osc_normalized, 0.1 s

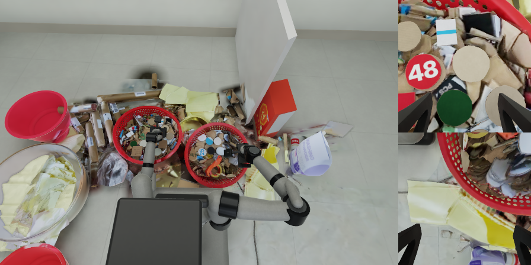R 295 -304 408, 1 0 -100, 100 1 1, 89. L 575 200 238, 64 -7 -77, -11 -99 0, 62. Camera -131 -49 1504, 48 -1 -88, 0 -100 2

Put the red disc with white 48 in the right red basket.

[0.000, 0.000, 0.000, 0.000, 0.000, 0.000, -0.98, 0.032, 0.075, -0.027, 0.005, -0.013, 0.036, -0.37]
